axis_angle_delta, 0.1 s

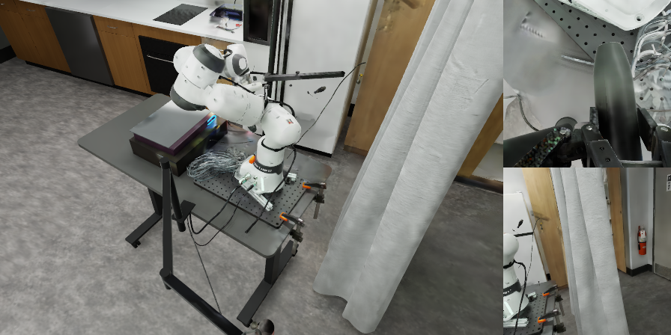R 181 230 170, -21 -35 -91, -71 69 -11, 41. Camera -857 -468 1075, 60 39 -70, 55 -84 0

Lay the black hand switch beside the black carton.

position: 0.1 1.4 0.8; rotation: 0.63 -0.60 0.49 2.0; gripper: 0.2
